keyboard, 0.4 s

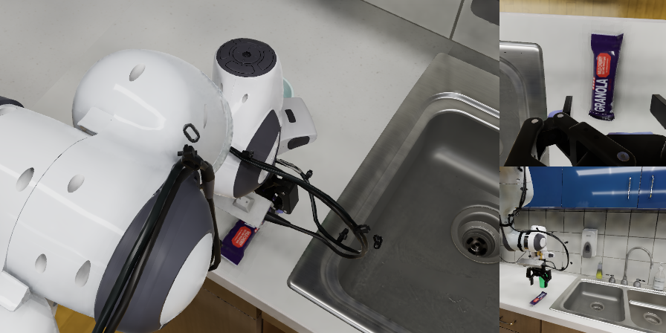R -5 1034 574, 0 100 0, -87 0 49, 86. Camera 1127, 0 85 52, 100 0 0

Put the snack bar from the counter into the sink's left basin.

> a1 f44 w1 x11
